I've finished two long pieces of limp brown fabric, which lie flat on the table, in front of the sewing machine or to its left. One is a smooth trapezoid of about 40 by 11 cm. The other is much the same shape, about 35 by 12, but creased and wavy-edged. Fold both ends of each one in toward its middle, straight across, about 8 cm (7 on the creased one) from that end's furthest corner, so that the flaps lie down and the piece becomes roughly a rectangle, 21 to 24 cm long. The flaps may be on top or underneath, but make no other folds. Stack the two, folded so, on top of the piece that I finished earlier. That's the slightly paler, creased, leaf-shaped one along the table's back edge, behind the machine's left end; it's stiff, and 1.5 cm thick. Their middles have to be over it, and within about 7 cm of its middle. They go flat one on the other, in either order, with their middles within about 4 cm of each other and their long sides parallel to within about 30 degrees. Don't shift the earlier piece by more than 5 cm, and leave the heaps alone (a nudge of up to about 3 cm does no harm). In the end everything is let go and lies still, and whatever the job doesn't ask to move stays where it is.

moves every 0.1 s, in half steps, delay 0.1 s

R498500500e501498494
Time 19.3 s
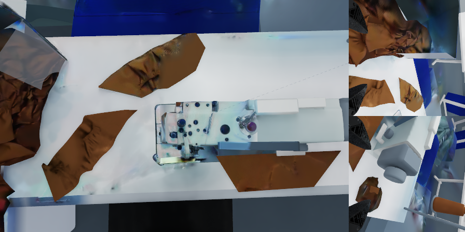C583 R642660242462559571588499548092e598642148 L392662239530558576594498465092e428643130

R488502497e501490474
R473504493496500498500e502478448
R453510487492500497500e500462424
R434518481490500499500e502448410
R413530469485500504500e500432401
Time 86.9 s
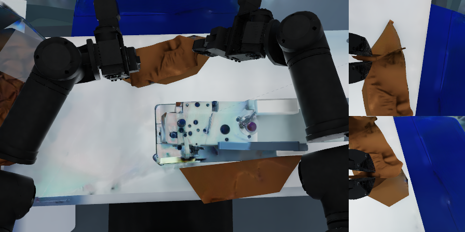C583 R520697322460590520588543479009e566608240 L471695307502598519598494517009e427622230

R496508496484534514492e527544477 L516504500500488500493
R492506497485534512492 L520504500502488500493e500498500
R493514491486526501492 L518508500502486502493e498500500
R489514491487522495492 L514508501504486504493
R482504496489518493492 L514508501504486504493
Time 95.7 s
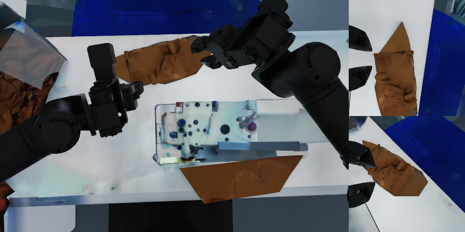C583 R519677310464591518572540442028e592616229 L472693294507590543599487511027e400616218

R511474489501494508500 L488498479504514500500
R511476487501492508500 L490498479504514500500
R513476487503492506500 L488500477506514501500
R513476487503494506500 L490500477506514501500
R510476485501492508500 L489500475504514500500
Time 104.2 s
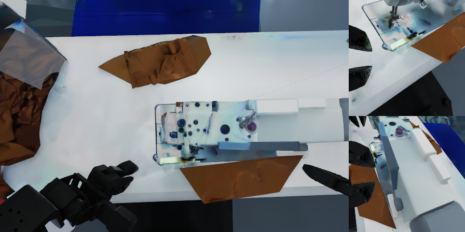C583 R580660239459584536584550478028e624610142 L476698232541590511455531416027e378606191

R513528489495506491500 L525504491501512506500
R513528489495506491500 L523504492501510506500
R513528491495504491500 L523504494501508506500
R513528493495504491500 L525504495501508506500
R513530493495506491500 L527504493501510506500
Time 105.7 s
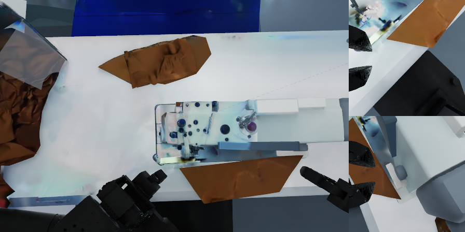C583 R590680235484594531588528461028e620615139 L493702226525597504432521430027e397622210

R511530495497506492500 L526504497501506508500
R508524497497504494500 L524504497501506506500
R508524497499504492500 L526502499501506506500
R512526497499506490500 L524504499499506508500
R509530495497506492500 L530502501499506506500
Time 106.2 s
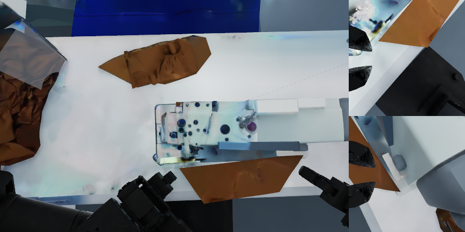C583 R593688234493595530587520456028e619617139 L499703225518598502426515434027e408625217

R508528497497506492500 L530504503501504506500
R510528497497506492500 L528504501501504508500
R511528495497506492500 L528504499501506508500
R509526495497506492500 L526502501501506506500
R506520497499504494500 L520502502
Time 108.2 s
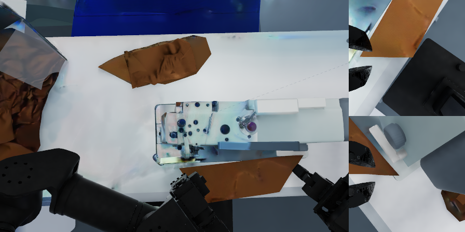C583 R598703233513596525583503445028e614624140 L513706224502600500419502441027e433627228

R504510496 L512500501500502502500
R504510496498502496500 L510500501
R506510499 L510500501500502502500
R504506498 L508500501
R502502498 L506498501
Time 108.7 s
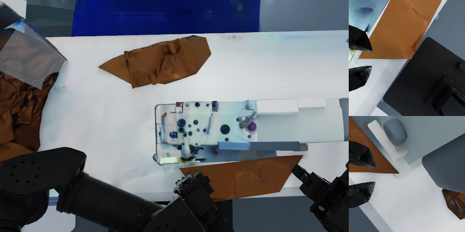C583 R599704233516596524583501444028e614624140 L515706225500600500419500442027e436627229

hold
Re506494501
Re506494501
hold
hold
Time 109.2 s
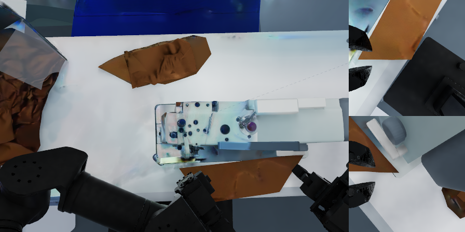C583 R600704233516596524582501443028e615624140 L515706225500600500419500442027e436627229

hold
R500508504 L500506502
R499516508500502500500 L500512502
R501518510 L498514504
R501516510 L496514502
R501514510 L496514502
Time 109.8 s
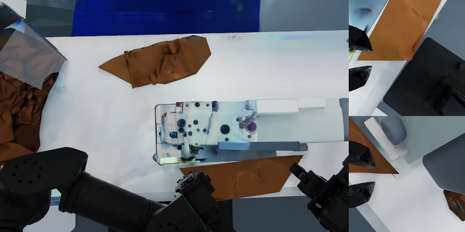C583 R599707234516596524582500443028e614625142 L515707225501600500418501442027e436627228

R501512510500504500500 L496514504
R501510508 L496514504
R501510506 L496512502
R503510506 L496510502
R501508508 L496510502
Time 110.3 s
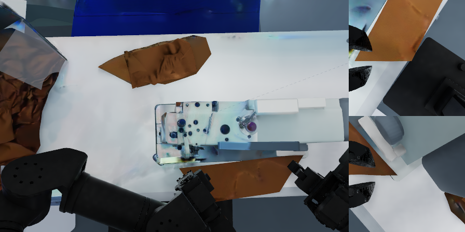C583 R599710235516596524582500442028e614627143 L515710226501600500418501442027e436628228

R501506506 L494510501
R502504504 L494508501
R502506504 L496508502
R502508504e508496505 L496510502
R502508504e508496505 L496510500
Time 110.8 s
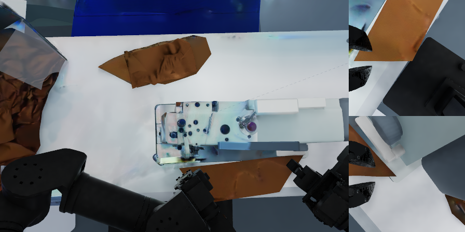C583 R599712236516596524581501442028e614628144 L515711226501600500418501442027e436629227

R504508502 L496510500
R504508502 L496512500
R502508502 L496512500
R502508502 L496512500
R502510502 L496512500e497512488
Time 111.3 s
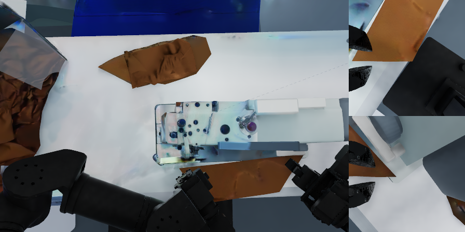C583 R599714237516596524582500442028e614628145 L515713226501600500418501442027e436629227

R502508500 L496510498e497512488
R502506496 L496506500
R502506496 L496504500
R502506496 L496504502
R503506494 L496504502
R503506494 L496504502
R502506496 L496504502
R502506496 L496502500
R503506494 L496502500
R503506494 L496502500
R503506494 L498502502
R503506494 L498502500
R503506494 L496502502
R503506494 L498502500
R503502494500502500472 L498502500500500502473
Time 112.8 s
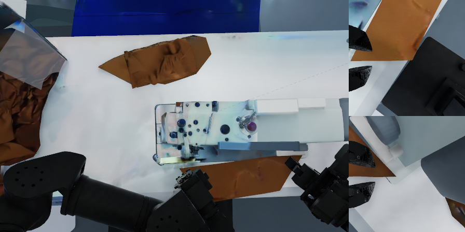C583 R599714238516595525582501442028e614628145 L515714226501600500418501442027e435631225

R503500494498502500472 L498502500500500502473
R505502494498502498480 L496504500500500502481
R502502496498500500492 L498504500500500500493
R500502496500500500492 L498504500500500500493
R500502498500500500492 L498504500500500500493
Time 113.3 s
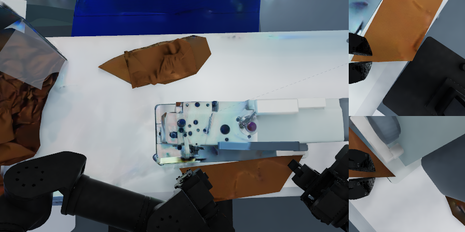C583 R599714237517595525581501442009e614628144 L515714226501600500418501442009e435631225

L498504500
L498504498
L498502498
L496502500
L496504498
L498504498
L498504498
L498504498
L496504498
L496504498
L498504498
L498504498
L496504498
L496504498
L498504498
R497492492506502499493 L496492500502504498493
R491484487512502499493 L494482501506506497493
R490478483514502499493 L494474501509508495493
R491472487516502500493 L500468502507510493493
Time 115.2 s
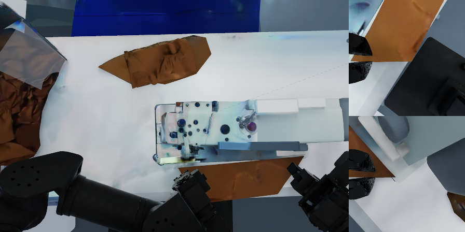C583 R598712235517594529581503441008e612627140 L514712226502600503417503445009e433630226

R492470485516502500493 L500468502507510493493
R493478489510502499493 L502476502507506495493
R497476494508500501493 L500478500502504496493
R498470500510500503493 L500472500500504496493
R502466498510500503493 L500466502501506494493
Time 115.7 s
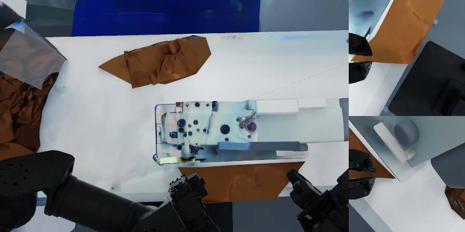C583 R595707232517591538580510441008e609622130 L513707226506600507414509449008e429627227

R500464498510500503493 L504464502501506492493
R500464498510500501493 L502466504501506494493
R500464498510502503493 L502464504503506494493
R500466498510502503493 L502464502503504494493
R500468498510500501493 L502470502501504494493
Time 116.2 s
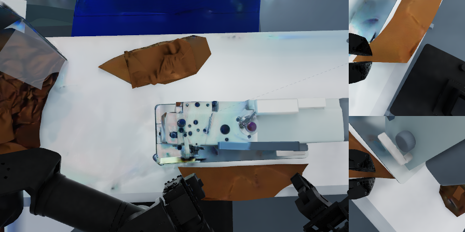C583 R595699230513588545580517442008e607617123 L513698227511599507412513454008e424623228

R500468498508498503493 L502470502499504494493
R502466500506500505493 L502466504498504496493
R502464502506500505493 L502464504501504494493
R500464502508498505493 L502464504501504494493
R500464502508498503493 L500464500498502496493
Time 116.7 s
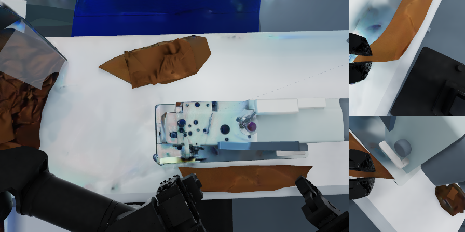C583 R594693229510587549579523443008e606612118 L512692227515599506412516456008e421621229

R502464500506498503493 L502464502498502496493
R498464502506498505493 L502464502499504494493
R502466502506498505493 L500466504499504494493
R498468502506498505493 L500466504
R496466504506498503493e488490485 L498466504500502496493
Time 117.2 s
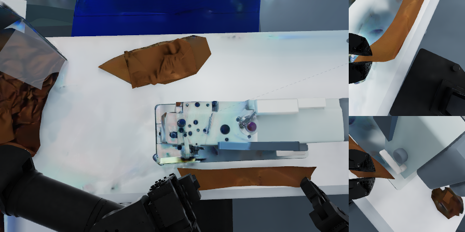C583 R593686229505585552579529445008e605607115 L511685227518598504411518457008e417618229

R494466503508498503493e486490484 L496466502500504496493
R493464505508498505493 L494466503500504496493
R496466502506498505493 L496466504501504494493
R496464504506498505493 L495464506501504494493
R494466501506498505493 L495464506
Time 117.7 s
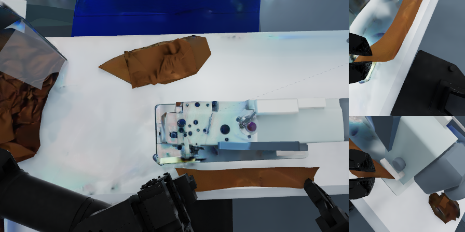C583 R591679229500583556578535448008e602604112 L509678228521598503411520459008e412615228

R494468503506496503493e485494486 L495466506500502496493
R494468503506496503493e483496488 L494468501500504496493
R493464507508498503493 L492468503502504496493
R491464505508498503493 L492466503502504496493
R488468503506498505493 L492466503502504496493
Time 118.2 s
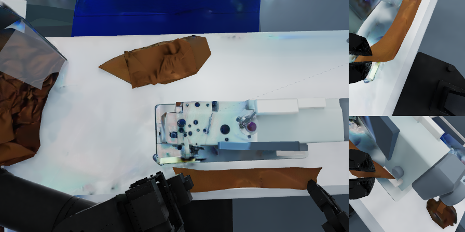C583 R589672229495580560577541451008e600601109 L507671229524597502411523461008e408611227

R490468503506498505493 L491466505502504496493
R490468503506496505493 L491468505502504496493
R490468503506496503493 L491468505
R492470503506496503493e485500490 L492468503502502496493
R490470503506498505493e483502490 L492468503503504494493e479476494
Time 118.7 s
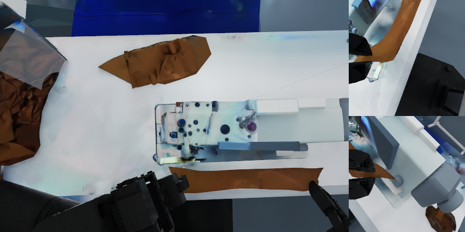C583 R586665229490578562576546454008e598599107 L504664229526597502410525464008e403608226

R491466505508498505493 L490468503503504494493
R489466505508496503493 L489466507
R490468503506496503493 L491466505502502496493
R490468503506498503493 L492468503502504496493
R490468503506498503493 L490468503502504496493
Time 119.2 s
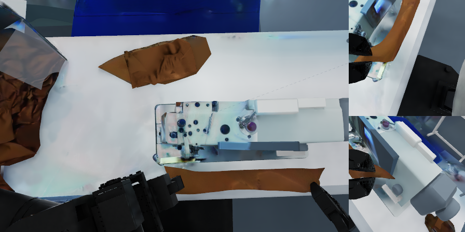C583 R583658230485574566574553458008e595597105 L501657230529596502410528466008e398603223

R488468501506496505493 L491466505502504496493
R490470501506496505493 L491468505504502496493
R492472501506498503493e488504495 L491468505504502496493
R488470503506498503493e488506495 L492468501502504496493
R487468505506496503493 L491468505502504496493
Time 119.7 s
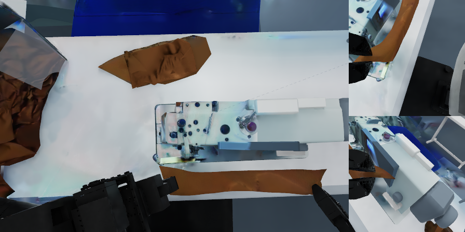C583 R580652229481571568572557461008e593596104 L499651231531595503410530468008e394600221

R489468505506496503493 L491468505502504496493
R490468503506496505493 L489468505502502496493
R488470501506496505493 L489466507504502496493
R490470501506498503493e488506497 L491466505504504496493
R490472503506498503493e488510497 L492470503502504496493
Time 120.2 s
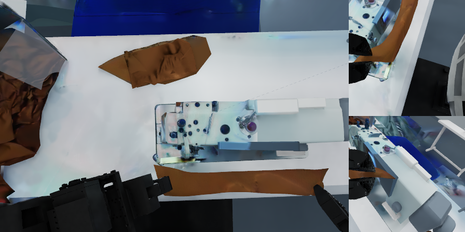C583 R577645230475566571570562466008e592595103 L496644231533594503410532470008e390596218

R489470507508498503493 L491470507
R491470507508498503493 L493470511504500496493
R489470507506498503493 L493468513504500496493
R489470509506496503493 L493468511
R491470509508496503493 L493468513504502498493
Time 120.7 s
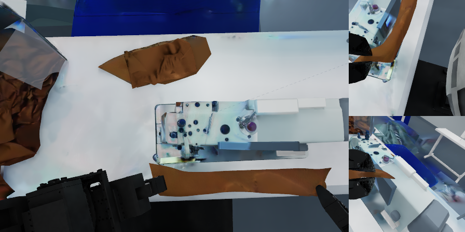C583 R575638231472562573568567470008e590596102 L494637233535594503411535472008e387593215

R491468509508498503493e498516504 L493468511
R491470507508498503493e498520504 L493468511502500496493
R493470509508498503493 L495470512
R495472512506498503493 L496472516504500498493
R496474516506500501493 L498472516504500498493
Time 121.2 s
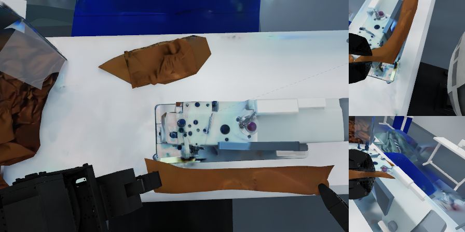C583 R573632233468557576566571475008e591598103 L492630236537593505411537472008e386590214

R496474518508500501493e507522509 L498472518504498498493
R494472515508498501493e505526511 L498472518
R492472515508498503493 L500472518504498500493
R496474516508500501493 L502470518
R496472518508500501493 L502470516504498498493
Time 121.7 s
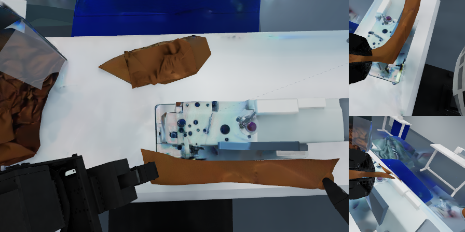C583 R572626236466552579564574479008e593602105 L491625240537593507412537471008e386588215

R494474515508498501493 L500474516
R494478519508498501493e514524516 L500476516502498500493
R493478523508500501493e518528520 L502478520502498500493
R493476525506500501493 L504478523504496500493e505480509
R493478525506498501493 L502478522e503478506
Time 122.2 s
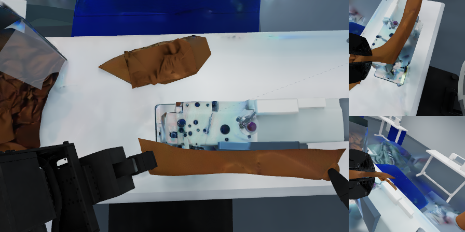C583 R571621241466547582562576483008e596605108 L490619245536593510413538470008e387586216

R491480525506498499493 L500480522504496500493
R493480525506500499493e519526526 L502480522
R493480523506500501493e517530526 L502480522504496500493
R492478521508498501493 L502482520
R493484523 L500486518504498502493
